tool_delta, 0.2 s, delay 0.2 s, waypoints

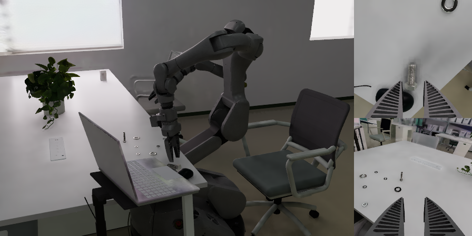R -139 645 2085, -65 52 -56, -72 -17 68, 45. L -12 754 1542, 13 99 -8, 50 0 87, 45. Camera 817, 0 34 94, 100 0 0

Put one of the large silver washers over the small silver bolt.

R505494548539492498499 L444494435500513499501
